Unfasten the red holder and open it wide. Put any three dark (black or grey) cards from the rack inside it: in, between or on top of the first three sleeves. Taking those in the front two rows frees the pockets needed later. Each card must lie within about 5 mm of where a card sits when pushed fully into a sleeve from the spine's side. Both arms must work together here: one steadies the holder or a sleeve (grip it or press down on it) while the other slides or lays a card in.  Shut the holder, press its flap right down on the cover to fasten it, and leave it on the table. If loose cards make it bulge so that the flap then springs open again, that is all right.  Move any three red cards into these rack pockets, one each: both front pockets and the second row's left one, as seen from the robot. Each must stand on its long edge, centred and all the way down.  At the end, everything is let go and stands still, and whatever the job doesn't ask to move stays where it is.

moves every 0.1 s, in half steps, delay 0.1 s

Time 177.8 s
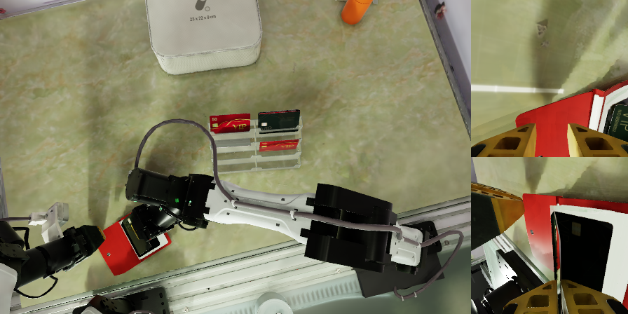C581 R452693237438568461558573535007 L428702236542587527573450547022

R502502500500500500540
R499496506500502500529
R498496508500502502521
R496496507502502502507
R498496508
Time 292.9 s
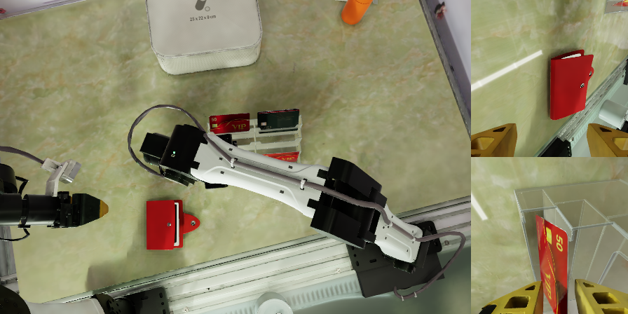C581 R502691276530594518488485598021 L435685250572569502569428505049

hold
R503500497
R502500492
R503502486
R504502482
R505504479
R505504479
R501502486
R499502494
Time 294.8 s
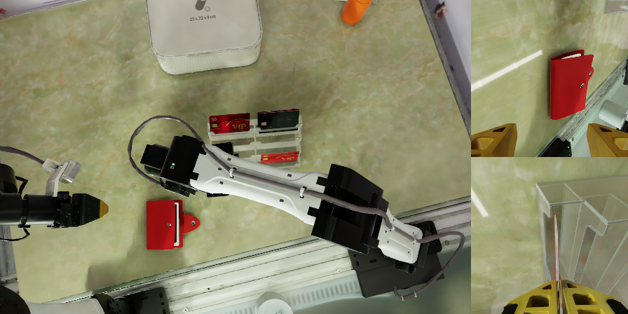C581 R503690272531593518487485598000 L435685250572569502569428505049

R496456507494500517500
R501458504489500528500
R503464505485500538500
R496476507484500545500
R484500509484498544500
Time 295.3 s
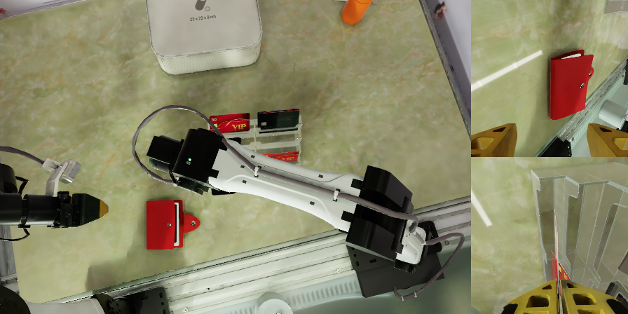C581 R505682272521596516490485598001 L435685250572569502569428505049

R474516506485496540500
R466520505489496530500
R466516507491494523500
R468508507494496517500
R476504507495496515500
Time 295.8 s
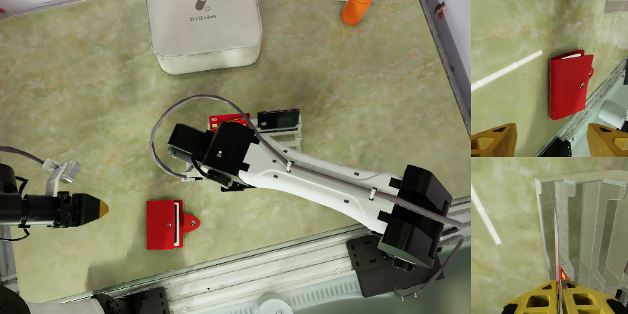C581 R506682272507599511493489599001 L435685250572569502569428505049

R480504508495496511500
R482504506495496511500
R486502507496498509500
R491502504497498505500
R496502501
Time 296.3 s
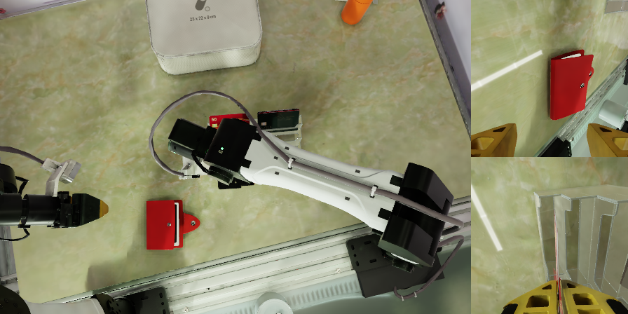C581 R503683273502600510492491599001 L435685250572569502569428505049

hold
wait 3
R502504500
R502508500
R504512501
R506514501
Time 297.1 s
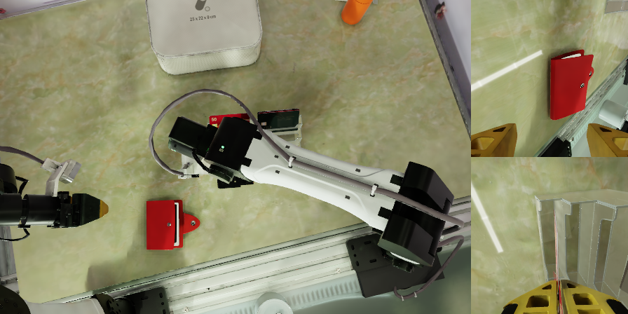C581 R503683273501600509492491599001 L435685250572569502569428505049

R503514503
R503514503
R501508504
R501506504
hold
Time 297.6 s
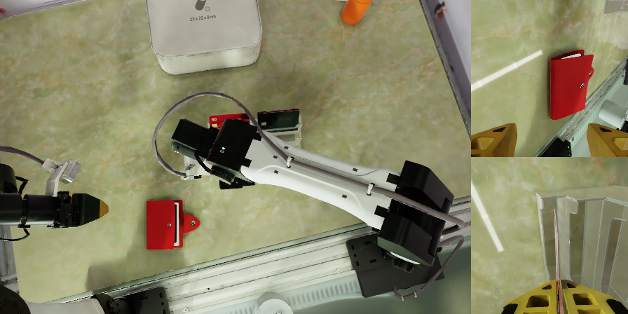C581 R504686273502600508492492599001 L435685250572569502569428505049

hold
hold
hold
R502506502
R502512500
R502518500
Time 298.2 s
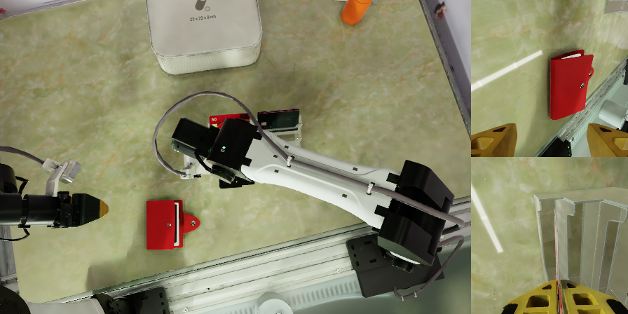C581 R504686274501600509492492599001 L435685250572569502569428505049

R500522502
R498524502
R498524502
R498524502
R500526502
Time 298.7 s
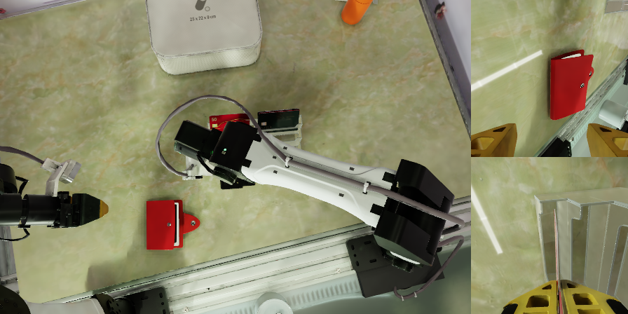C581 R504689273501600509492491599001 L435685250572569502569428505049

R498528502
R500528502
R500524502
R500522502
R502518500
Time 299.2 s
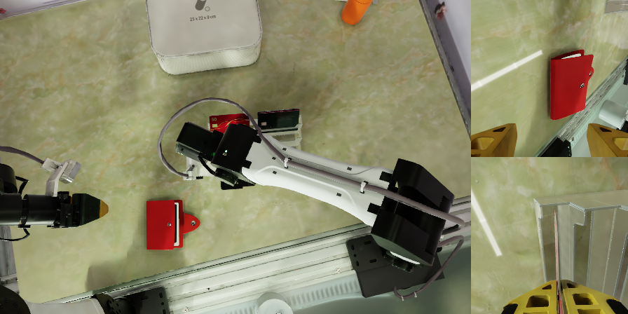C581 R504691274499600509492491599001 L435685250572569502569428505049

R502518500
R504518501
R504518501
R504518499
R502516498
R502516498
R502512498
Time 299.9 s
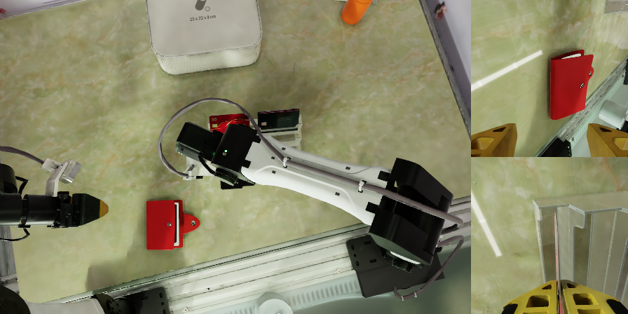C581 R504692274500600509492491599001 L435685250572569502569428505049

R500504500
hold
hold
R498500500
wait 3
R498500500502500500514
R498500502502500500509
R498500500502500500505
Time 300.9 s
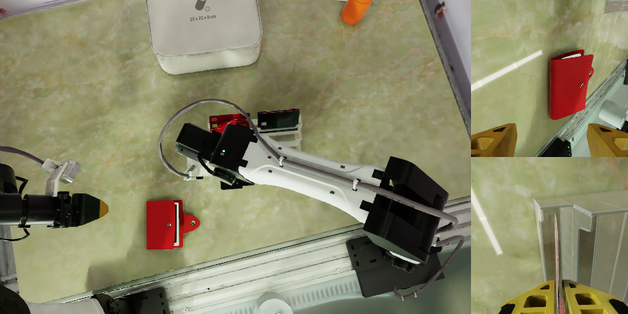C581 R504694274501600509492492599007 L435685250572569502569428505049

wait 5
R502498509
R500496516
R500490518
R497482522
R496456518
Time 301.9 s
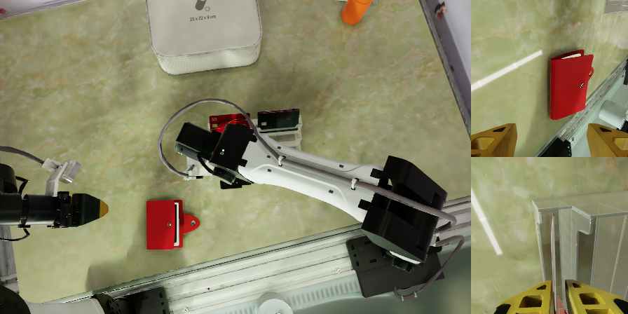C581 R504694274501600509492492599007 L435685250572569502569428505049

R497434512
R502416517500498498514
R506402528500498498514
R507394549501498496508
R513398562
